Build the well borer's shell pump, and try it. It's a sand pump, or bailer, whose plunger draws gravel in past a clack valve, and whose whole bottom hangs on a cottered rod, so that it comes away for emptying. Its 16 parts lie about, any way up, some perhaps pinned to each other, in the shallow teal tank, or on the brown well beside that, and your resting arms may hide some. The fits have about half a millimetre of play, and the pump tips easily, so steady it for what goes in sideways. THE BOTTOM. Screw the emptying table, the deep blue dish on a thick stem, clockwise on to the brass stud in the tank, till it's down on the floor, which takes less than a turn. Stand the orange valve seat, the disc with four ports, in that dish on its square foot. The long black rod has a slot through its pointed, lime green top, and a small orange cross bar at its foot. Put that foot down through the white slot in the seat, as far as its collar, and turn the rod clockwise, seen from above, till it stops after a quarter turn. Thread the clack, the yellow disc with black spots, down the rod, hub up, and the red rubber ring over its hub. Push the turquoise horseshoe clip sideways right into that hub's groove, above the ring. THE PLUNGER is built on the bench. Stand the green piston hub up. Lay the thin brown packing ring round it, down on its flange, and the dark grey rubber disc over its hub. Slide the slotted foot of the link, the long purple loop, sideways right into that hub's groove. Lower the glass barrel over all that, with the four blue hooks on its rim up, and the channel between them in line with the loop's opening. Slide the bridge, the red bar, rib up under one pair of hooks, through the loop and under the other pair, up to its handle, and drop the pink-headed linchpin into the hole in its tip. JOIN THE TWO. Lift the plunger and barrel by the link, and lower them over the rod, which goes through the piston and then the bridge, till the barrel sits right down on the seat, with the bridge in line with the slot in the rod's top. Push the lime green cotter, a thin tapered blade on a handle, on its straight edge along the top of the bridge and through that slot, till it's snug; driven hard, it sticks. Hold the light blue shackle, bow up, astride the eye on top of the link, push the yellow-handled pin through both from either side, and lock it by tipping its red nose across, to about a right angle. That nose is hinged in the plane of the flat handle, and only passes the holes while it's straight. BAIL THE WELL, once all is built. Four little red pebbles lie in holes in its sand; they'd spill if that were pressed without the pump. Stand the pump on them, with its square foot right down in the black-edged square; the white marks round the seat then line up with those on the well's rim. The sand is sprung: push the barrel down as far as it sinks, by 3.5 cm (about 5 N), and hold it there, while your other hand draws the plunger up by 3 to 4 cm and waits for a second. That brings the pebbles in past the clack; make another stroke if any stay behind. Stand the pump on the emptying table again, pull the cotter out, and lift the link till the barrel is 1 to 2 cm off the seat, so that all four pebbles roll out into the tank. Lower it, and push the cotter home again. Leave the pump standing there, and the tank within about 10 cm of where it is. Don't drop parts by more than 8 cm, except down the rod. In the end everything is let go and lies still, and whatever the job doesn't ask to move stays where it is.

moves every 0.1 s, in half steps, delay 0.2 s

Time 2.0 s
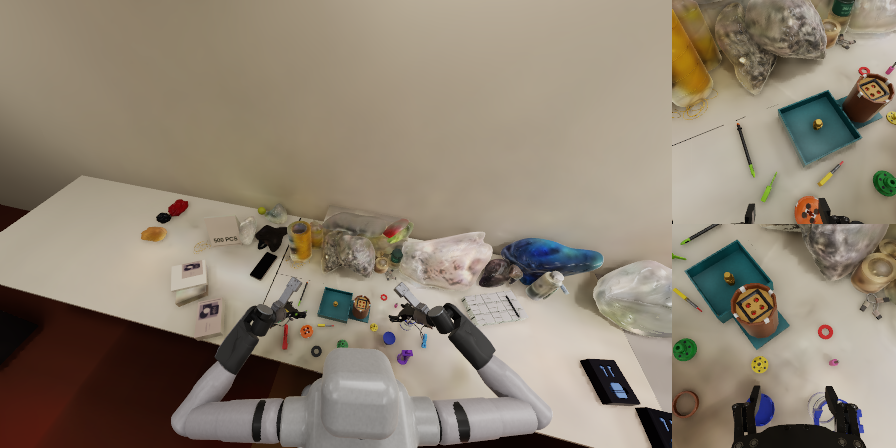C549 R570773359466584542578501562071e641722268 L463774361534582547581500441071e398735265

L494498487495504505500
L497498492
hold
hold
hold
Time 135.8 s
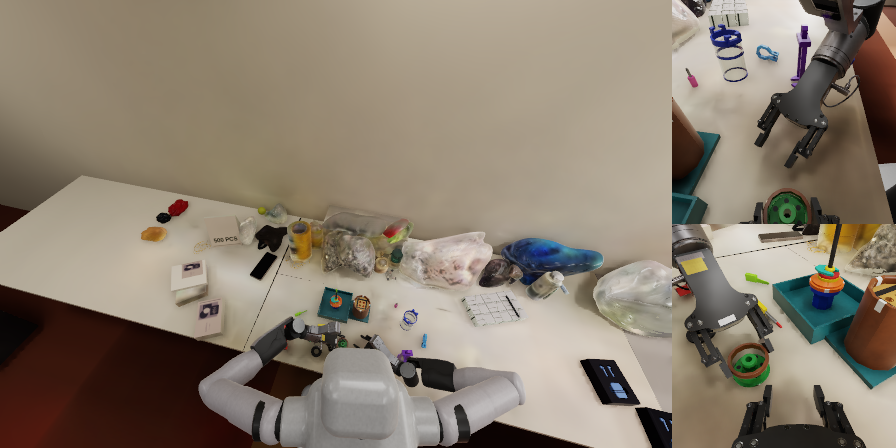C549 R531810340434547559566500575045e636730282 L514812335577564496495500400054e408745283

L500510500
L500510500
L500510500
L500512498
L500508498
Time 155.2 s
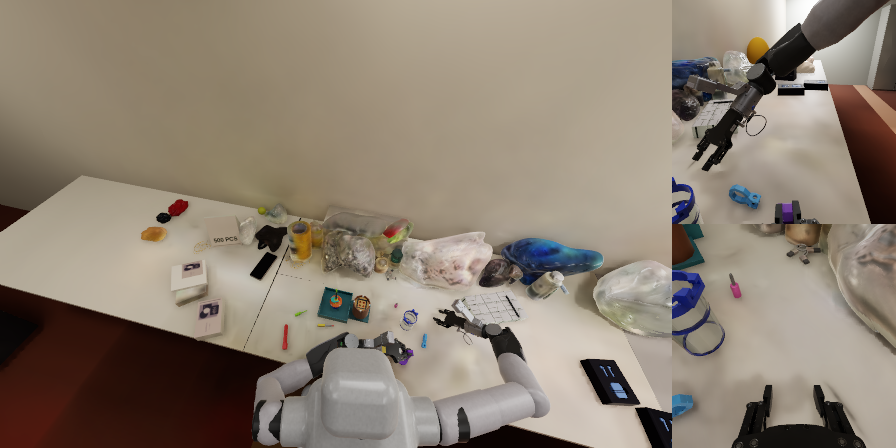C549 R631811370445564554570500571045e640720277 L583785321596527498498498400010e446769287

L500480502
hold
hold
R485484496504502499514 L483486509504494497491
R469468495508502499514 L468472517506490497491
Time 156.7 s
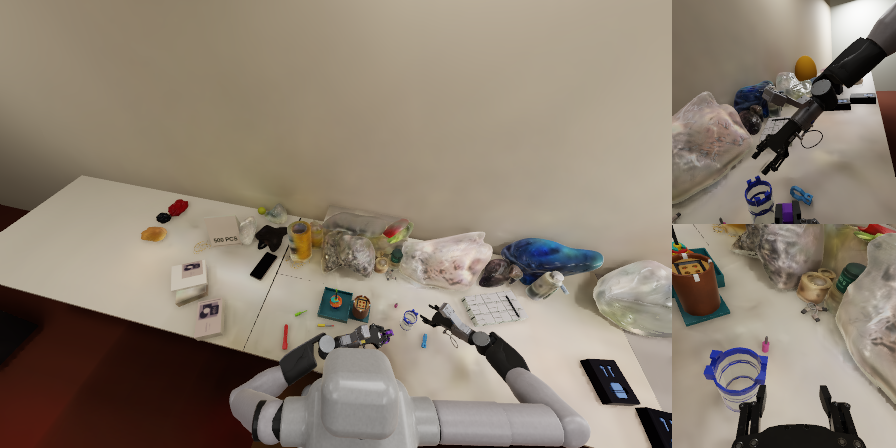C549 R607788366450553569573483566058e644702259 L556764335594517529528512405010e425763276

R458482491506500501500 L459502513506488497491
R444482489508500499500 L443500521509482494491
R426480483508496501500 L431510525508478497491
R456488489 L458508513504486499491
R456492491504498501500 L458506513506488497491
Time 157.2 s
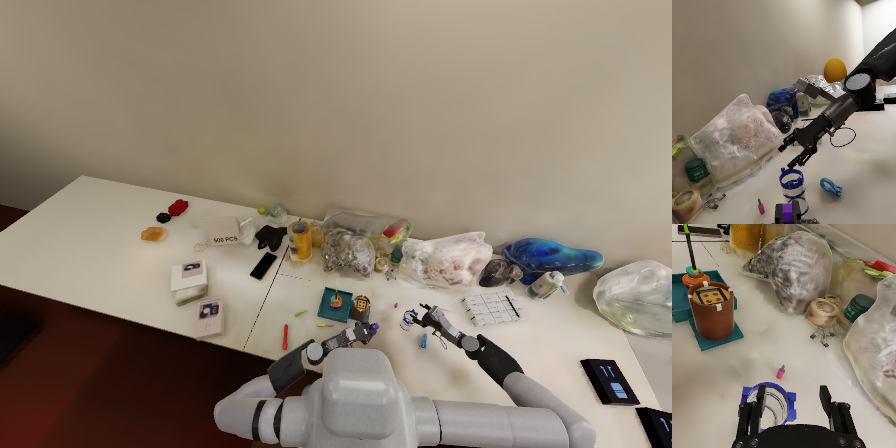C549 R593781364449547572573478565058e644699257 L542765341588512546543517412010e416759267

R442490491508500499500 L445500521509482494491
R422490484508498501500 L431510527508478497491
R447494488 L458510515504486499491
R449496488503496504500 L464512518504486499491
R440492489506498501500 L456510529508482497491
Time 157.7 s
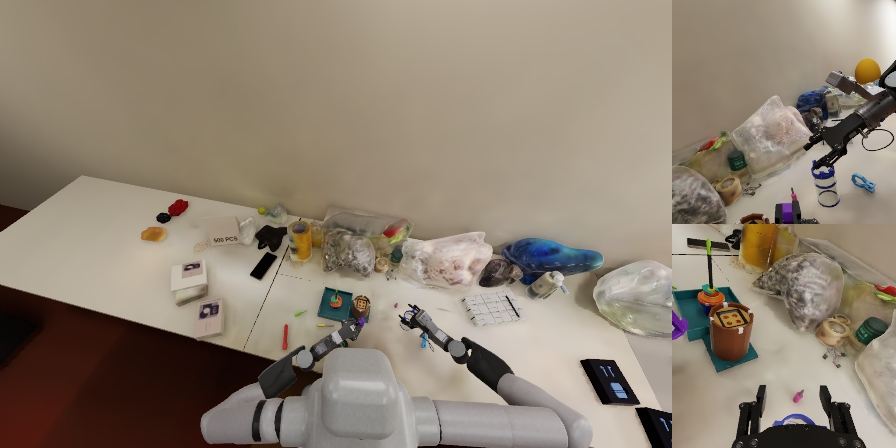C549 R580779362449543574572475564058e644701258 L530765346581506558556521420010e411755260

R421492486507496503500 L447518535508478497491
R447494488505496503500 L467514522504486499491e507504479
R450500490505496503500 L482518527504486499491e520520485
R438502492507496503500 L483522543508480497491
R419502489505494503500 L480528552509478494491
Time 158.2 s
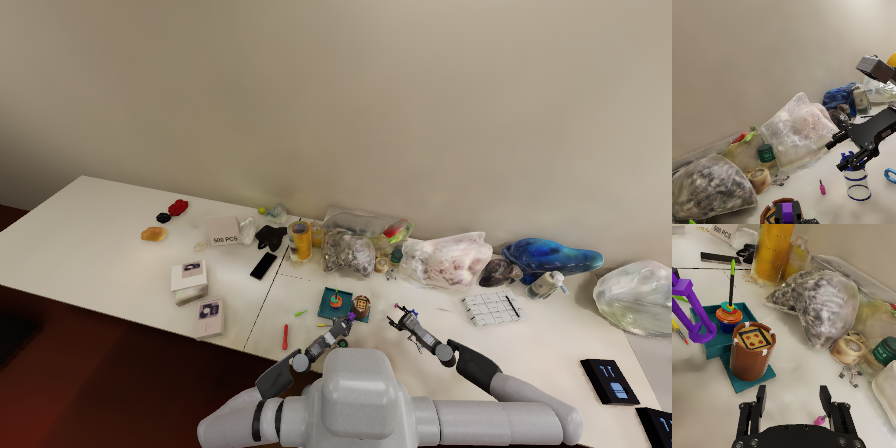C549 R567778361447538576572472564058e644705262 L521768353572501570567525430010e412755257

R450500492 L489518530504488497491
R448504492503496506500 L498508511
R439510496505496505500
R424514492505494505500
R452508493505496503500
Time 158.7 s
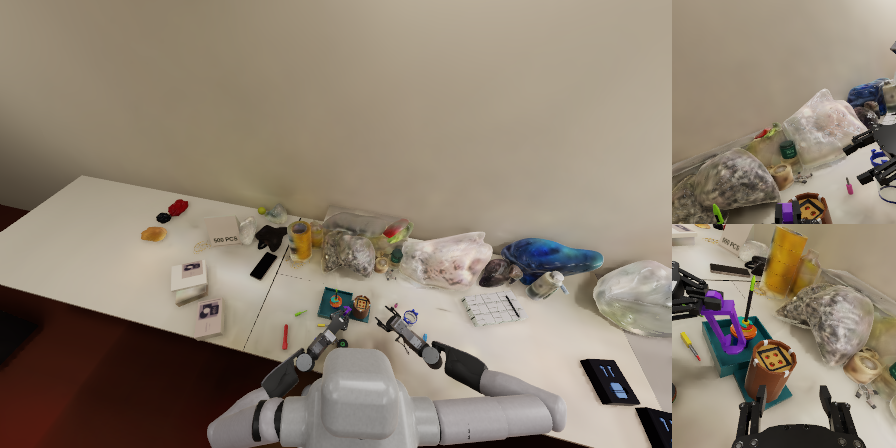C549 R551779359443533575570471565058e643713268 L518771360565497576574526438010e417760256

R452512493503496504500e488544514
R441516497505496503500e483558519
R430516495503494508500
R453512495501496506500
R463508498503498504500
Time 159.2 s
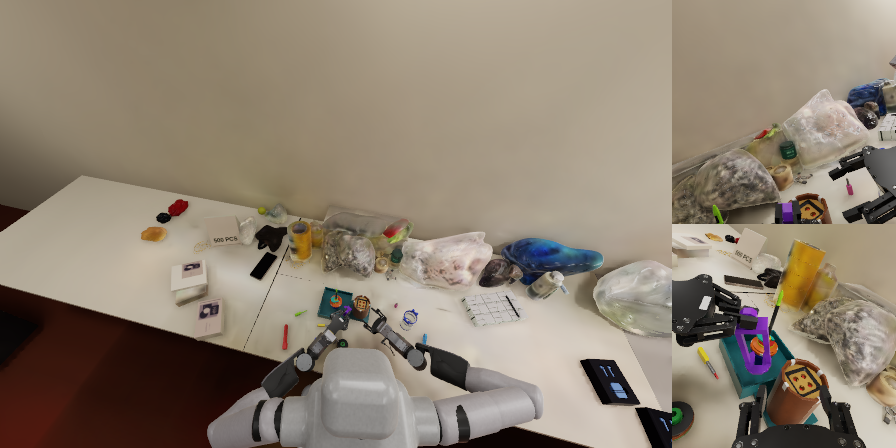C549 R536782358439528574568471567058e640724275 L518771360565497576574526438010e417760257

R465508498
R465508496502498502500
R471506499503498504500
R477506498
R484504499502498502500
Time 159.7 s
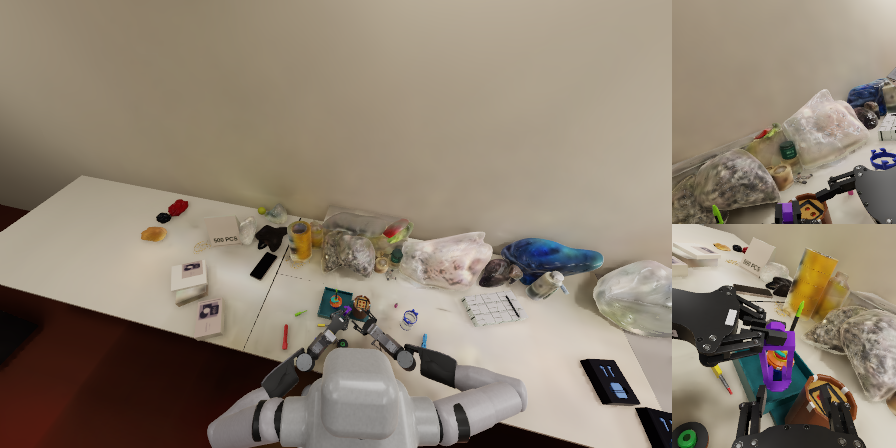C549 R528783358437525574568472568058e636732279 L518771360565497576574526438010e417760257

R484504499
R486506498
R485504496502498502500
R486504498
R492504499
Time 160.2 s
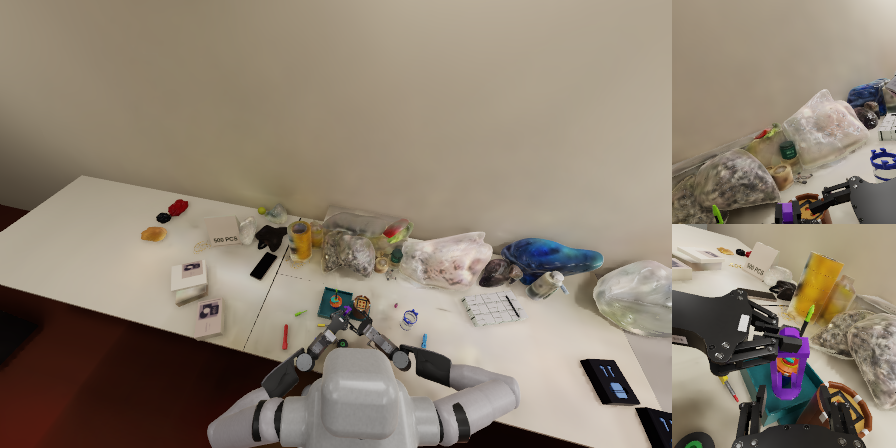C549 R524784358436524573567471568058e634735280 L518771360565497576574526438010e417760257

hold
hold
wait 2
R491502509
R483506519
R473506533498502500500
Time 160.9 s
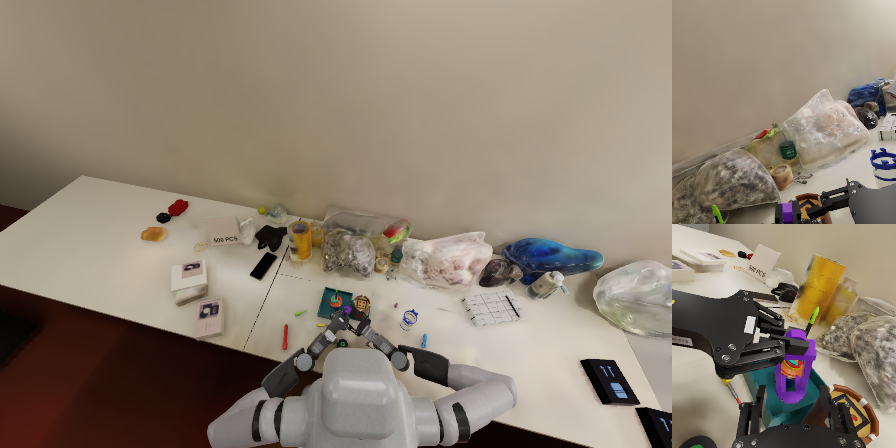C549 R522785358436524573567471568058e632737282 L518771360565497576574526438010e417760257

R468506540
R473500533
R481500523
R492498513502500502476
R497496507502500502476
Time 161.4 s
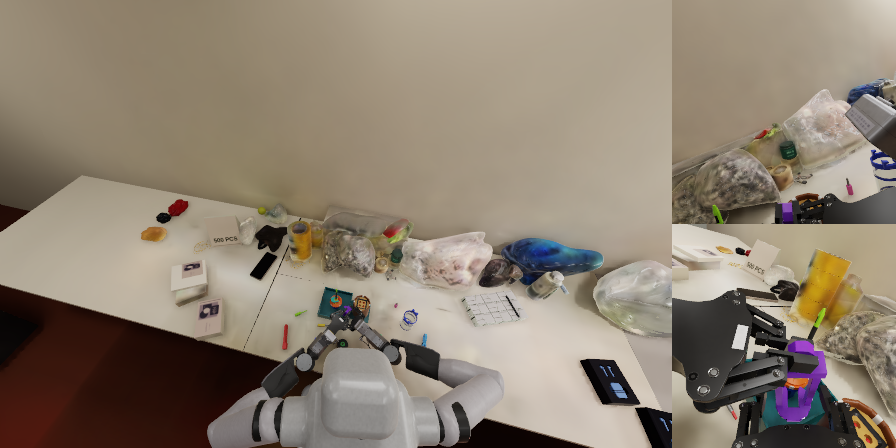C549 R516788365436525573567472568058e628742286 L518771360565497576574526438010e417760257

R499496504500500500485
R498496502500500500491
R498496502500500500491
R498496502500500500491
R498496502 L500498500502500500514
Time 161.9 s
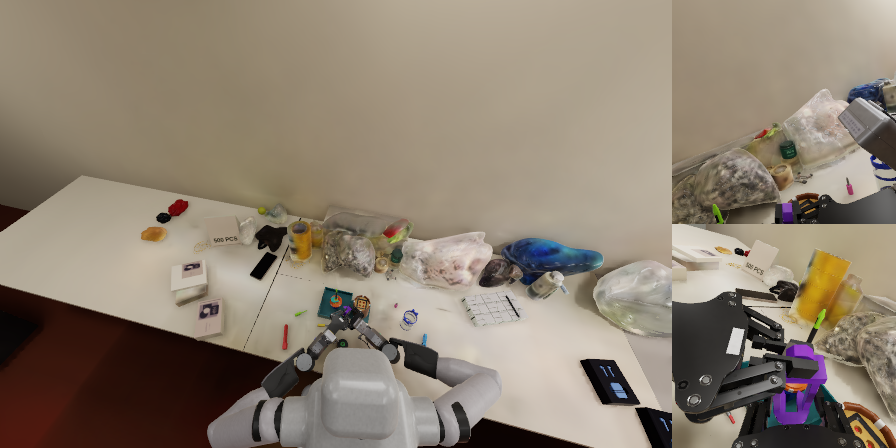C549 R516788366436524573568472568044e627742287 L518771360565497576574526438010e417760257

R500496500 L500498500502500500511
L500500500500500500508
L500502500
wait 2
L488502486
L477502473
L482502477
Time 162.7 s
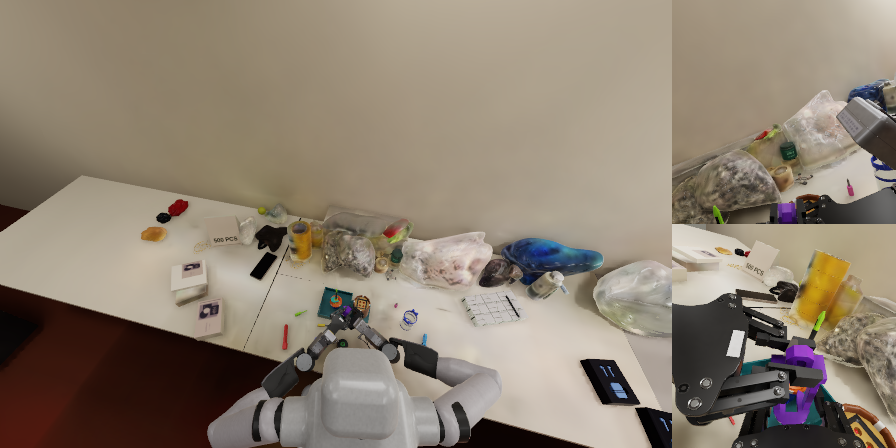C549 R516787366436524573568472568044e627742287 L518771359565496576574526438021e416759256

L485502480
L483500481
L483502481
L487500484
L490500487
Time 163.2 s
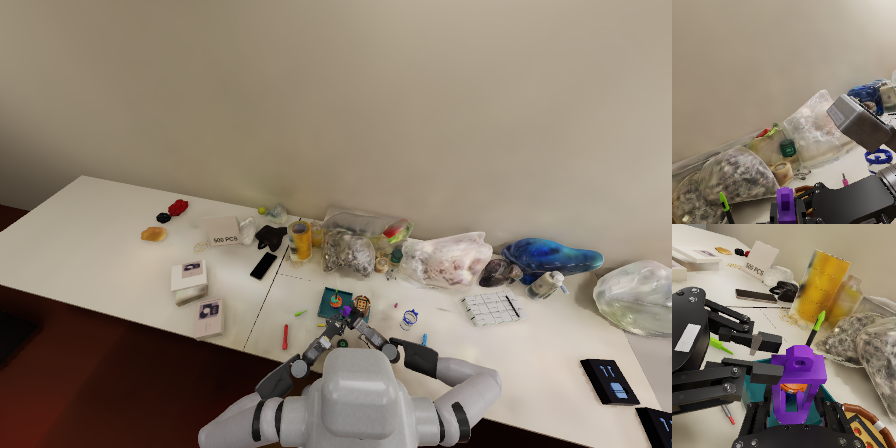C549 R516787366436524573568472568044e627742287 L513772354565497576574526438021e412755253

L490498487
L488498488
L488498488
L492500491
L497500496
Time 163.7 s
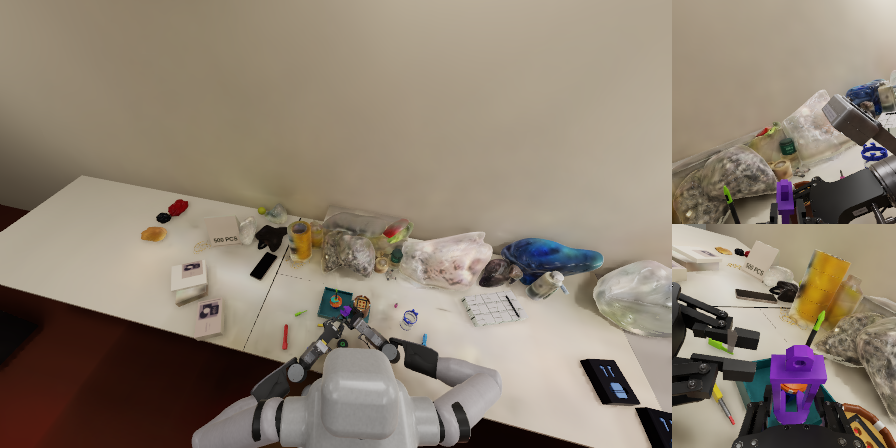C549 R516787366436524573568472568044e627742287 L511772351565497576574526438021e410752251

hold
hold
hold
R508484487500500502490 L498506498492500499480
R514470473502498502490 L495512495484500501480
R522458462503498504490 L497518492480502503490
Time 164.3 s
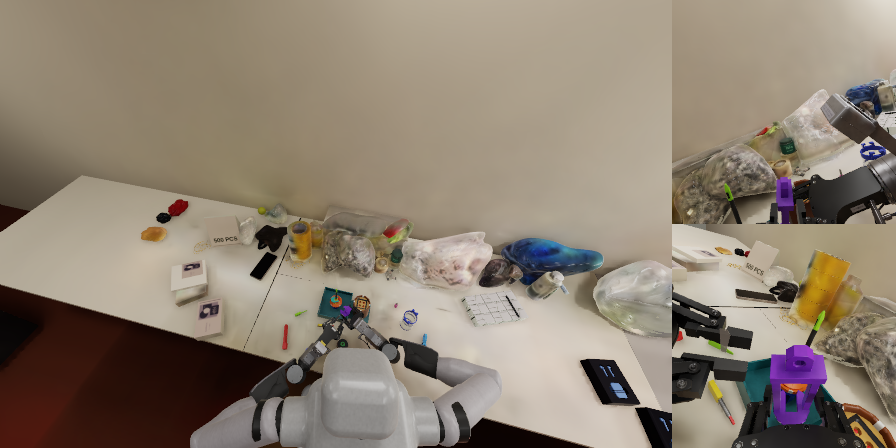C549 R516786365436524573568472568044e629740286 L510772350564498576574524438010e408751251

R525454455501498504490 L496520490476504504500
R527454453500496502490 L497520492476502504500
R531458451498490502490 L496518490476502502500
R534464446494484501490 L496522490474504502500
R533474456494486499490 L497518492478504503500
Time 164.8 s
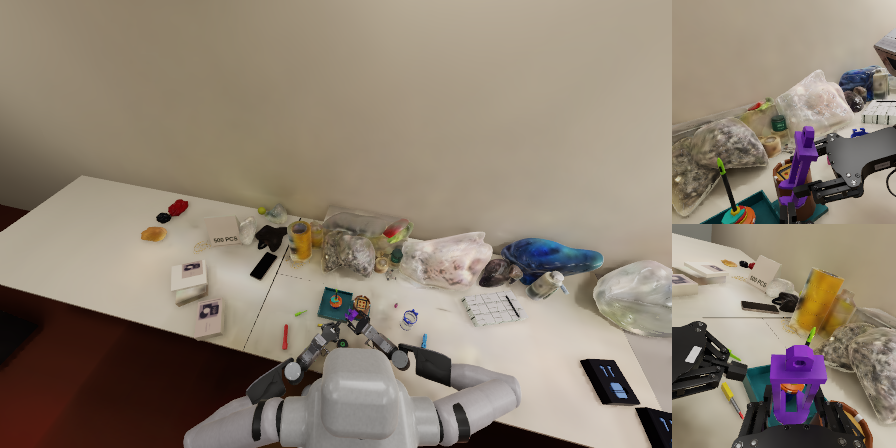C549 R522774354432521570565474571044e636730279 L509778348566516574573511433000e405747251

R531490467493480495490 L495520493474502504500
R531506469489472494490 L494526491468502503500
R533518480489470492490 L494526491466504503500
R531526489488470490490 L494526491466504503500
R529528491489470492490 L493524493466504505500
